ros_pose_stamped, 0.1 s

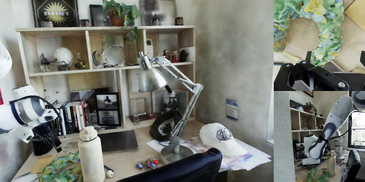R 522 324 112, 26 -5 -96, 18 98 -1, 88. Camera 63 -385 523, 88 44 -19, 43 -90 -6
pose: {position: {x: 0.5224, y: 0.3236, z: 0.1118}, orientation: {x: 0.090, y: 0.987, z: -0.015, w: 0.132}}
gripper: {position: 0.0883}

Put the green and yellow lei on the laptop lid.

pose: {position: {x: 0.5228, y: 0.3239, z: 0.0990}, orientation: {x: 0.084, y: 0.988, z: -0.013, w: 0.132}}
gripper: {position: 0.0879}
